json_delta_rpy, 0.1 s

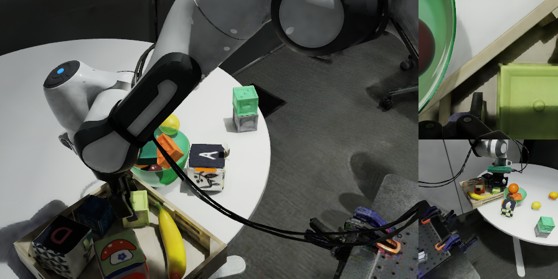R 629 41 47, -19 -15 -97, -61 79 -1, 76. Camera 149 545 830, 38 -64 -66, -86 -51 0

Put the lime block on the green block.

{"arm": {"grip": 0.82}}
